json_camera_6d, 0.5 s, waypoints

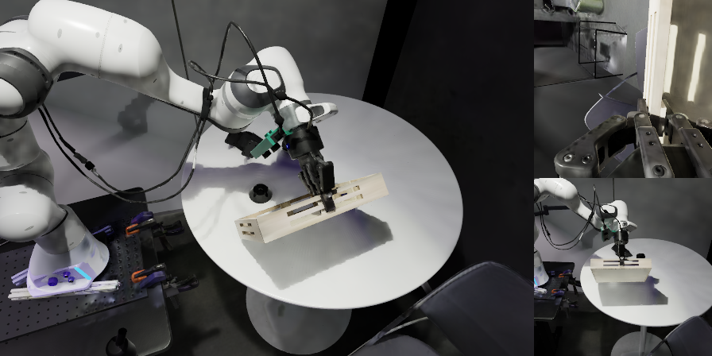R 126 57 702, 34 94 -3, -26 13 96, 15. Camera 837, 0 -66 -75
{"arm": {"position": [0.126, 0.057, 0.702], "rotation": [-0.905, 0.316, -0.287, -0.260, 0.126, 0.957], "gripper": 0.015}}

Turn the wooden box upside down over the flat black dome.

{"arm": {"position": [0.106, 0.004, 0.714], "rotation": [-0.803, 0.447, -0.394, -0.158, 0.478, 0.864], "gripper": 0.000}}
